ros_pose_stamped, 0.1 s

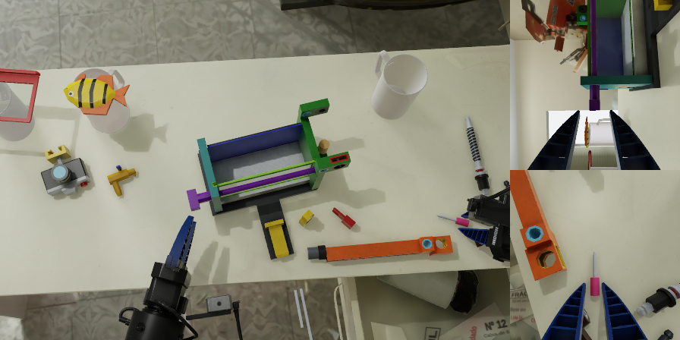R 367 -356 16, 20 46 -86, 96 -27 8, 21. L 336 149 100, 97 -25 0, 0 0 -100, 38. Camera 138 31 1125, 28 1 -96, 2 -100 0
right_pose: {position: {x: 0.3665, y: -0.3564, z: 0.0157}, orientation: {x: -0.763, y: -0.592, z: -0.229, w: 0.124}}
right_gripper: {position: 0.0211}
left_pose: {position: {x: 0.3357, y: 0.1489, z: 0.0998}, orientation: {x: -0.435, y: 0.559, z: -0.558, w: 0.433}}
left_gripper: {position: 0.0382}

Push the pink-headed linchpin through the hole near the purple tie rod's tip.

right_pose: {position: {x: 0.3675, y: -0.3564, z: 0.0157}, orientation: {x: -0.763, y: -0.592, z: -0.229, w: 0.124}}
right_gripper: {position: 0.0000}
left_pose: {position: {x: 0.3358, y: 0.1486, z: 0.0998}, orientation: {x: -0.435, y: 0.559, z: -0.557, w: 0.434}}
left_gripper: {position: 0.0392}
